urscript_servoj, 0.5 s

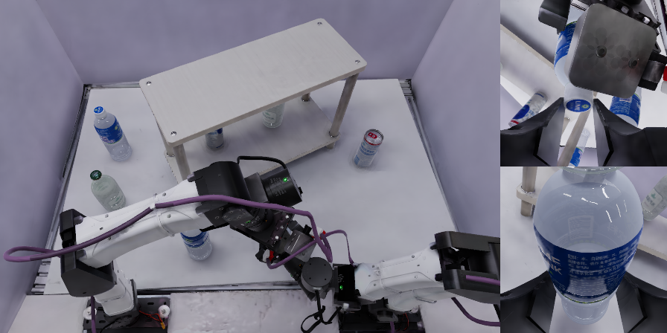R joints 83 69 11 52 50 -18, 167 -45 140, 83 55 -5, 52 -76 39, 57. L joints -75 96 107 -80 -7 49, 138 -7 256, 22 -30 -93, -81 47 -34, 29. Camera -169 14 942, 53 -1 -85, -2 -100 0
servoj([1.4550, 1.2040, 0.1953, 0.9081, 0.8719, -0.3207]) # right
rq_move(90) # right
servoj([-1.3157, 1.6763, 1.8737, -1.4039, -0.1238, 0.8497]) # left
rq_move(172) # left

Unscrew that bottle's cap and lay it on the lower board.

servoj([1.4550, 1.2040, 0.1953, 0.9073, 0.8735, -0.3235]) # right
rq_move(208) # right
servoj([-1.1745, 1.7155, 1.9478, -1.4179, -0.0613, -0.3445]) # left
rq_move(255) # left
